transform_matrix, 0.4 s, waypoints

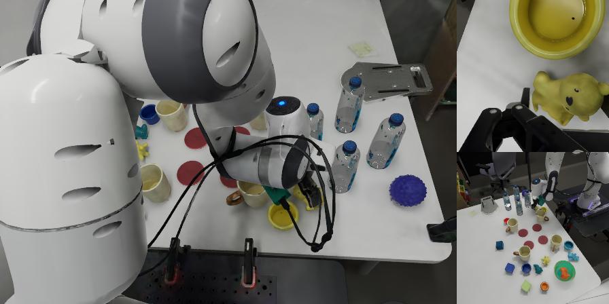R 385 -242 58, -10 -15 -98, 86 49 -16, 77. Camera 16 -196 856, 53 18 -83, 8 -98 -17
matrix: -0.503 0.859 -0.100 0.385 0.861 0.486 -0.153 -0.242 -0.083 -0.163 -0.983 0.058; gripper: 0.077

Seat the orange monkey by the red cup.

matrix: -0.506 0.856 -0.106 0.390 0.859 0.489 -0.153 -0.231 -0.079 -0.169 -0.982 0.122; gripper: 0.080
